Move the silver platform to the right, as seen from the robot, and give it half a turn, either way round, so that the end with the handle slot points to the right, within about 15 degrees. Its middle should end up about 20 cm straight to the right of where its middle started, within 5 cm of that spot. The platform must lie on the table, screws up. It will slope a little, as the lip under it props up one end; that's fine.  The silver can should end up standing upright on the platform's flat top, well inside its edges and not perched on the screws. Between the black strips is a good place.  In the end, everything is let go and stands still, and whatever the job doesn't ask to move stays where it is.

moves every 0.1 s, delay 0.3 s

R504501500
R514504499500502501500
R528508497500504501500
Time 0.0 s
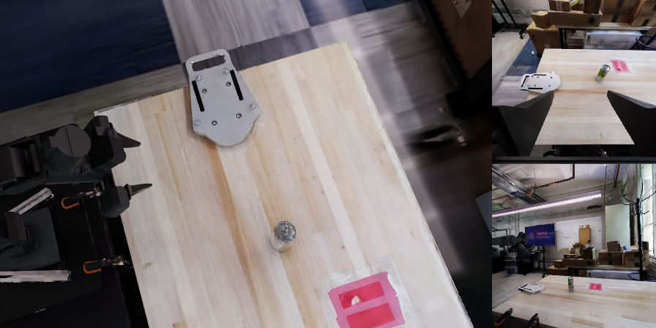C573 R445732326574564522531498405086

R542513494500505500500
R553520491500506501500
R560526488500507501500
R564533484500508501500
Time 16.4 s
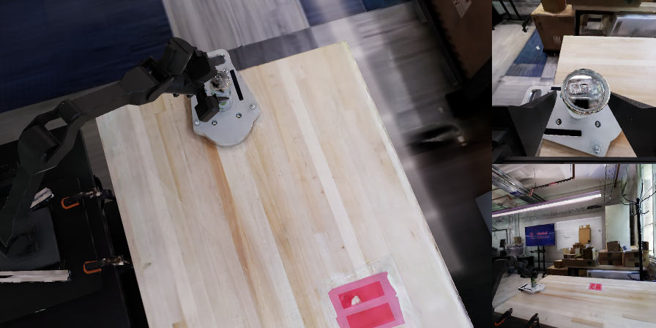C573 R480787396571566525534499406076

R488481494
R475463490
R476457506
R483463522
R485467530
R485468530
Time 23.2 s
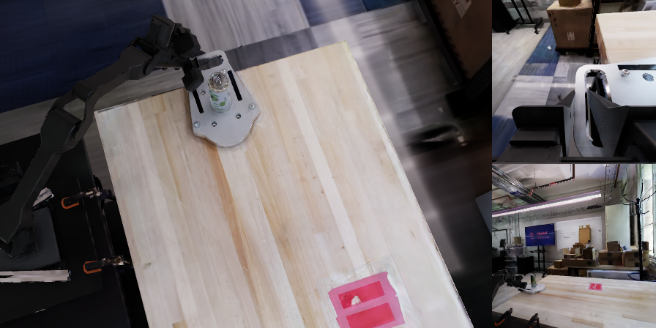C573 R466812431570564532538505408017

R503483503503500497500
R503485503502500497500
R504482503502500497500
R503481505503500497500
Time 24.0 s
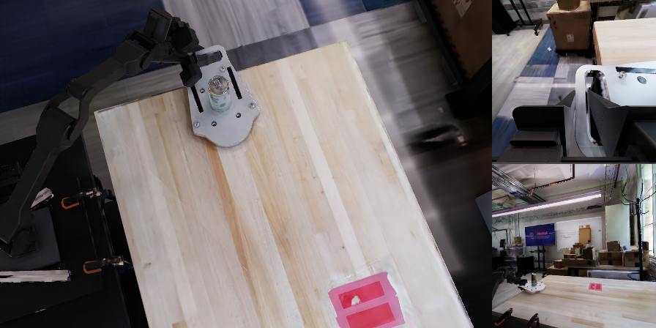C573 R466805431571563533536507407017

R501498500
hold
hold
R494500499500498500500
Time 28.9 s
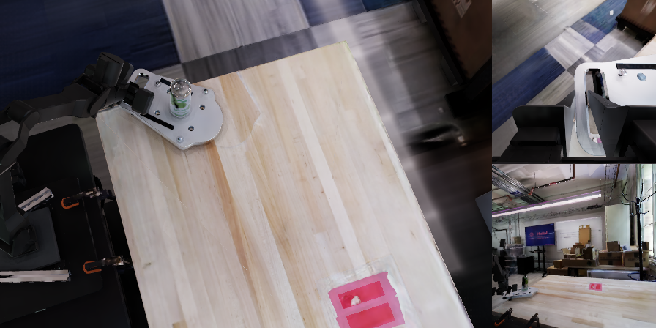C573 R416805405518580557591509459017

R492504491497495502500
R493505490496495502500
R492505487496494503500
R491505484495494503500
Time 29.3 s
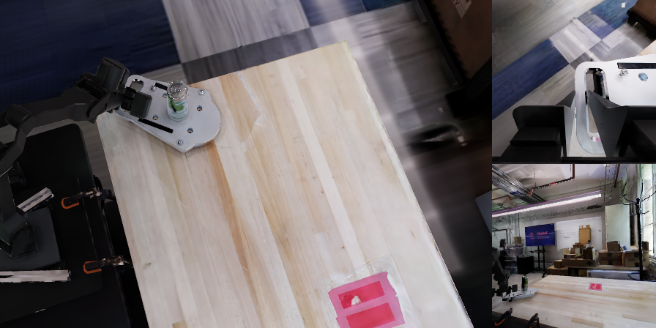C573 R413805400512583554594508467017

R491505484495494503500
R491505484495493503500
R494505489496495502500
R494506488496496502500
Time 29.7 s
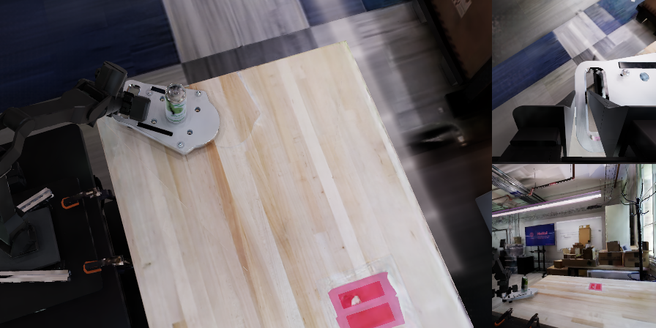C573 R410805396506586551596509474017

R494505486496495502500
R493505483495493503500
R493506483495493503500
R493505483495493503500
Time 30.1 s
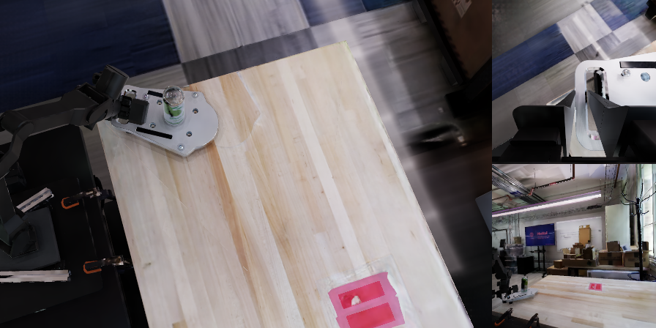C573 R409805391502588547598508481017

R494504489496496502500
R494505488496496502500
R494505486496495502500
R495505483495493502500
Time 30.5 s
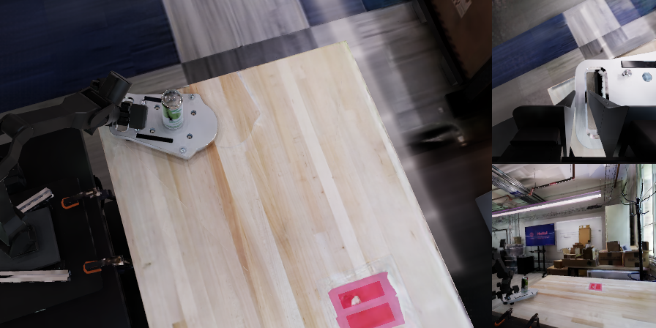C573 R408805386496590542599509489016

R495505483494493502500
R495504482494493503500
R495504488496496503500
R496504488497496502500
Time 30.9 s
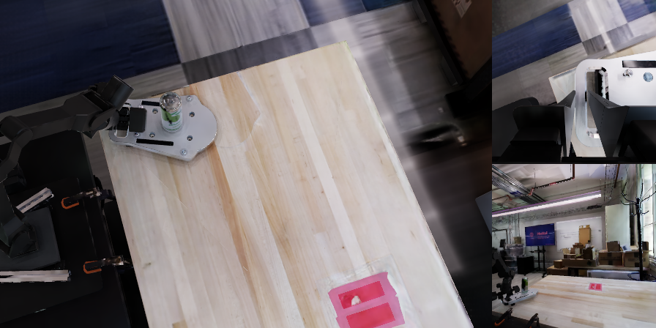C573 R407806381494592538600509496016

R497504486496495502500
R497504482495494501500
R497505482494494501500
R497505483494494502500
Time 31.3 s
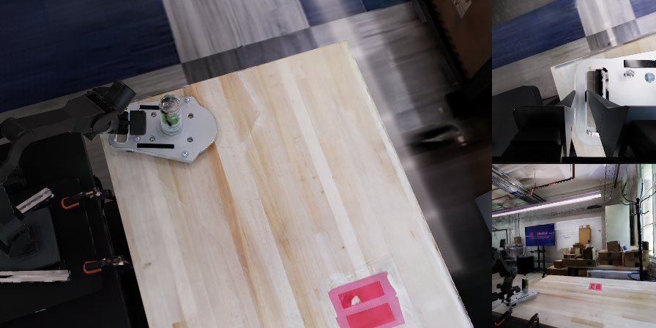C573 R407806376490594533599510504016

R497504488496496502500
R497504488497496502500
R498505485496495502500
R498504482496493502500
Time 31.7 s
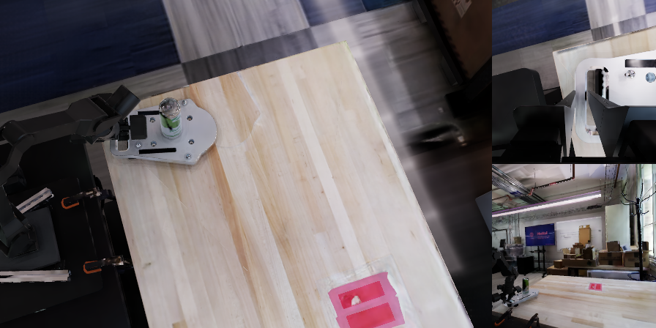C573 R407806370488596527599509512016

R499504482496494501500
R499504483496494501500
R497504485496495502500
R499504485496495502500
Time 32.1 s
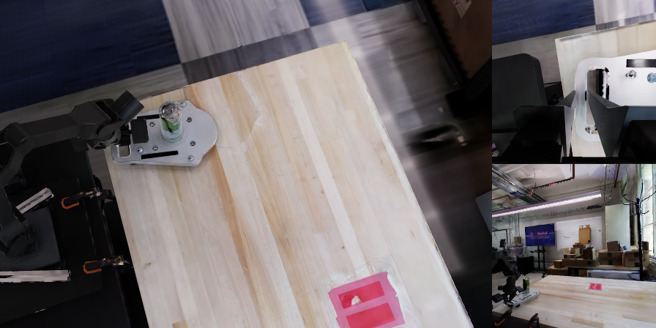C573 R408806366486596523598510518016

R500504485496494502500
R501504483496494502500
R501504483497494501500
R501505483496494501500
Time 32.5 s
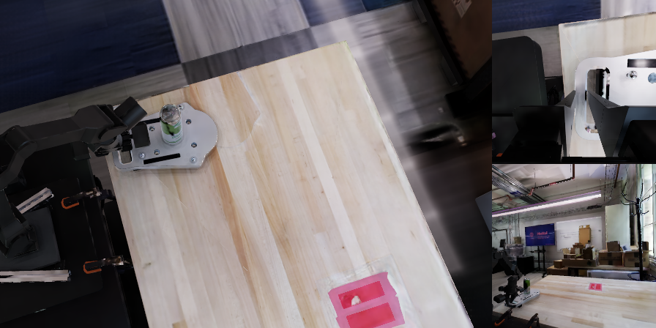C573 R409806360485597518596510527016

R500505484496495502500
R502503485497495502500
R501504484497494502500
R502504483496494501500
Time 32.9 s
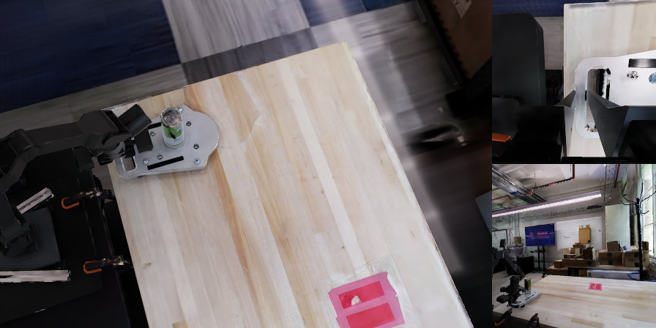C573 R411806355485598513593510535016

R503504483496494501500
R503504484497494501500
R502504485497495502500
R503504486497495502500
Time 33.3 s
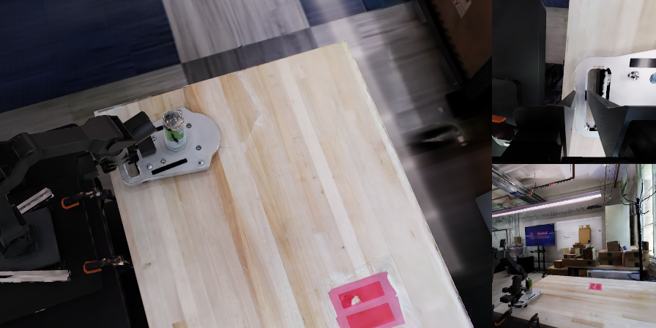C573 R413806349485598509590510543016

R504504485497495501500
R505503485497494501500
R504503485497494501500
R505503486497494501500
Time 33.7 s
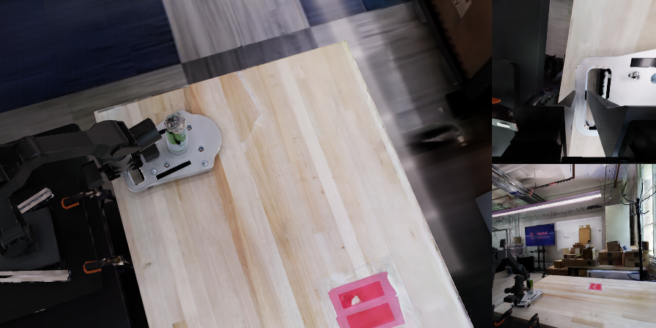C573 R416806344485599506586510550016

R504504487497494501500
R505503487497494501500
R505504486496495501500
R506504487497494501500
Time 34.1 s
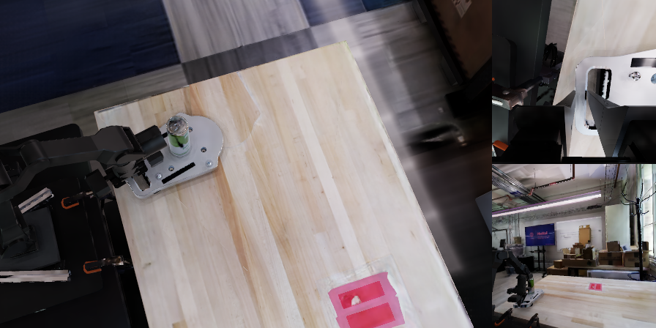C573 R420806340486599502581510558016

R506503488497494501500
R506503487497494501500
R506503488497495501500
R507504489497495501500
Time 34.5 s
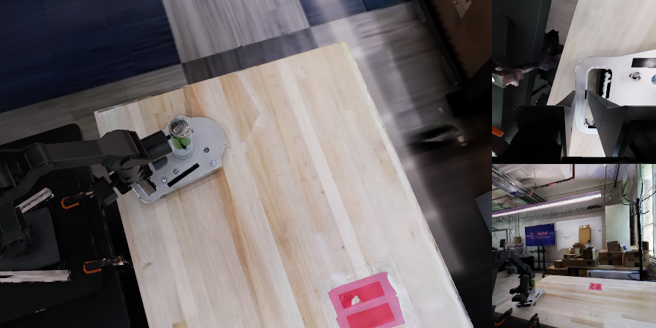C573 R423806336488599499577510564016

R507504490498494501500
R508503490498494500500
R508503489497494500500
R508504489497494501500
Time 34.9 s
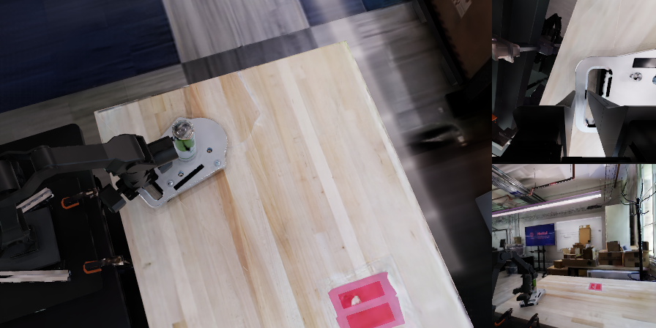C573 R427806332489599495571511570016

R509503491498495501500
R508503492498495501500
R508503493498494500500
R510503493498494500500
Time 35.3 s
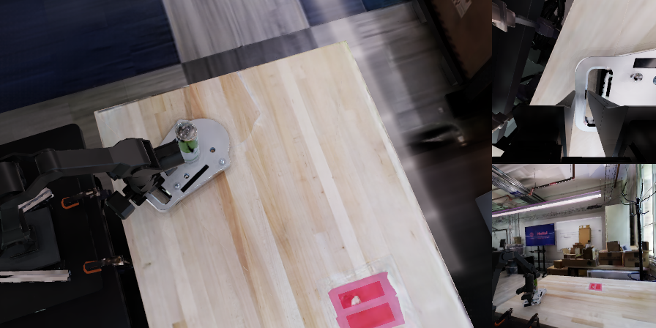C573 R432806328492599492565511576016

R510503492498494500500
R511503493498494500500
R510503493498495500500
R510503494498495500500
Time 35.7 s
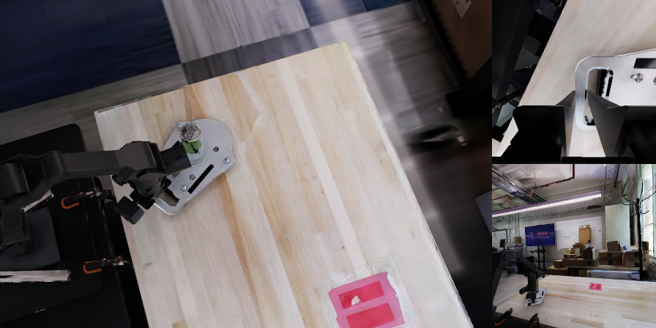C573 R438806325496599489557511581016

R510503495499494500500
R511503495499494500500
R511504495498494500500
R511503496498494500500
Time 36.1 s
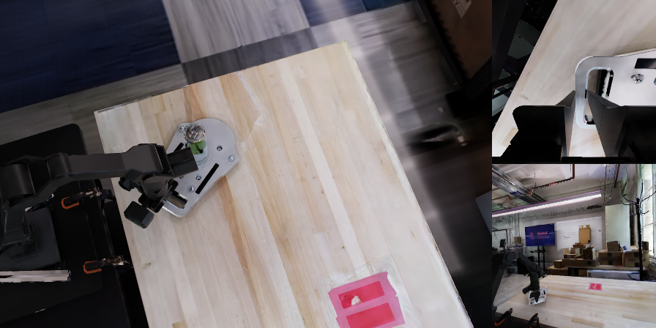C573 R443806323499599487550512586016

R511503496499494500500
R512503497499495500500
R511503497499494500500
R512503498499494500500
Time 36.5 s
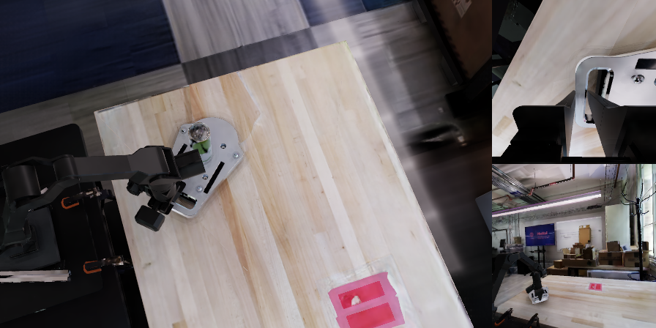C573 R449805322503599486543512590016

R512503498499494500500
R512504499499494500500
R511503498499495499500
R511503498499494499500
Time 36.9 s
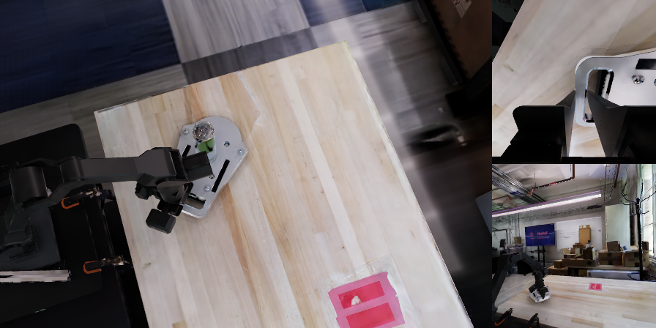C573 R455805321506599485535512593016

R511504498499494500500
R513503498499494500500
R512503499499494499500
R512504498499494499500
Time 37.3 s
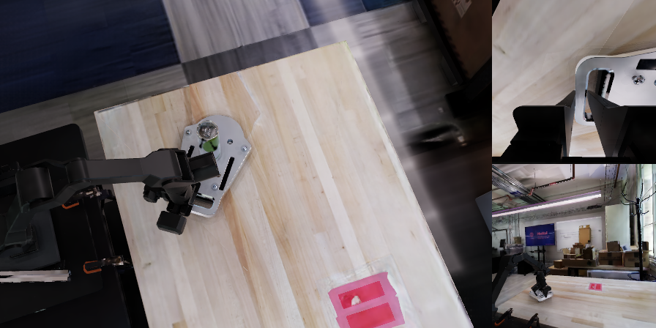C573 R461805320511598485527512596016

R510505498500494500500
R511504499500495500500
R511504499500496500500
R513503499500496499500
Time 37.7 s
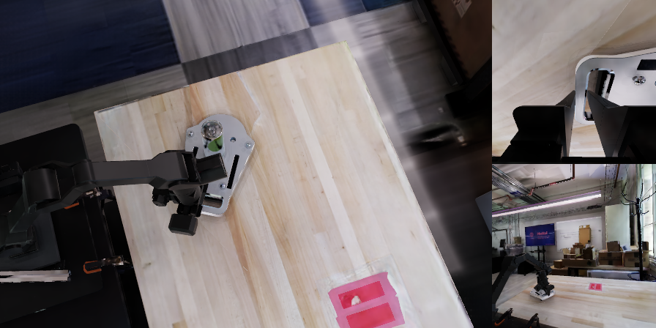C573 R467805320515598486519512598016

R512504499500496499500
R512504499500496499500
R513503498500496499500
R513502498500496499500
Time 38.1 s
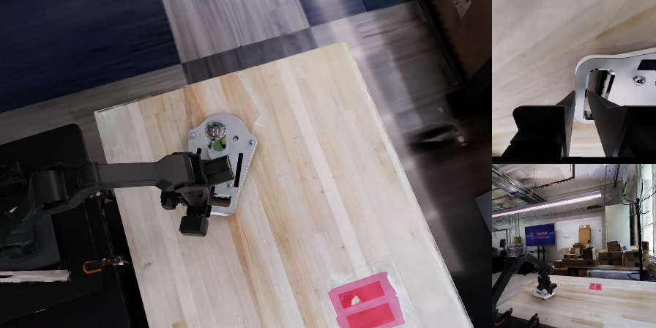C573 R473805319518597487511511599016

R511503498500497499500
R511504499500498499500
R512504500500497499500
R513503500500497499500
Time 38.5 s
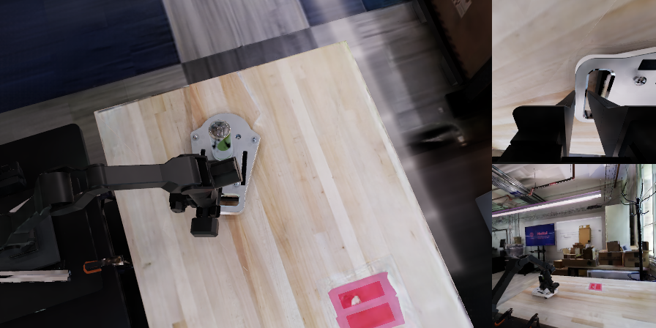C573 R478805319521597488505511599016

R513503501500497498500
R514503501500497498500
R513503501500496499500
R513502500501497499500
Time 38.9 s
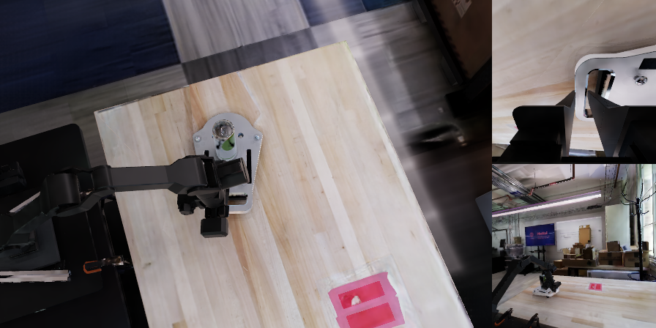C573 R484806319525596489500512599017

R511502500501498499500
R507503500500498499500
R506504500500498499500
R507505501501499499500
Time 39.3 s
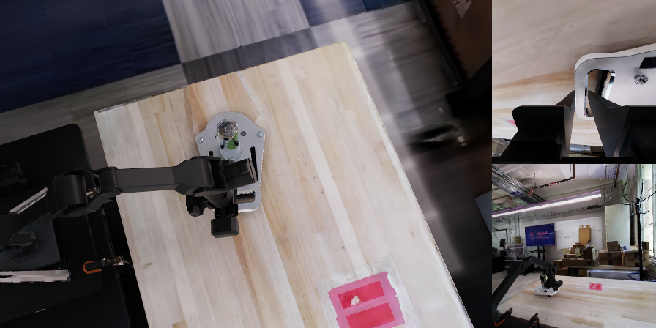C573 R489806320528596491495511599017

R507506501501499499500
R506505500501499499500
R506504501501499499500
R505504501501499499500
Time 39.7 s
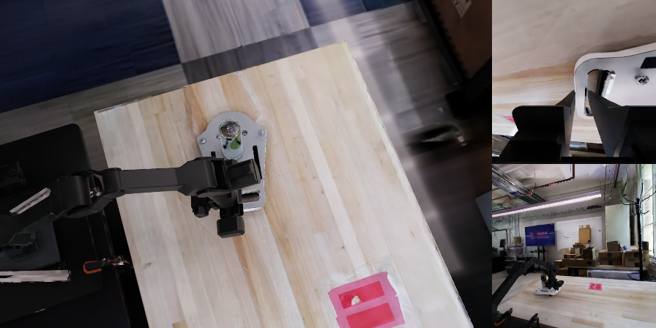C573 R492806321531595492491511599017

R505505501501499499500
R504505501
R503505500500500499500
R503505500
